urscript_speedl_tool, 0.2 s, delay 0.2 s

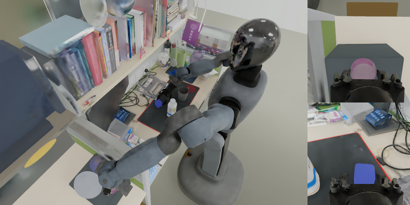R 45 1125 944, -59 67 -45, -61 0 80, 68. L -211 981 272, -19 97 12, -54 0 -84, 61. Camera 1158, 0 76 65, 100 0 0

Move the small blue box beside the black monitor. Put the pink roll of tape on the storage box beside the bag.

speedl(in_tool([0.056, 0.000, -0.101, 0.00, 0.00, 0.00]), a=5) # right
rq_move(87) # right
speedl(in_tool([0.000, 0.000, 0.000, 0.00, 0.00, 0.00]), a=5) # left
rq_move(205) # left
